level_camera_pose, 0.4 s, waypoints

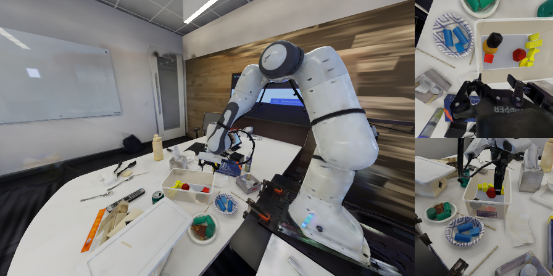R 20 494 683, -9 100 3, -97 -9 23, 76. Camera 649, 1 34 94, 100 -3 0
R505624421491600503403491523076

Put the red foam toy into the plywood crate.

R473632417491600502401491492076
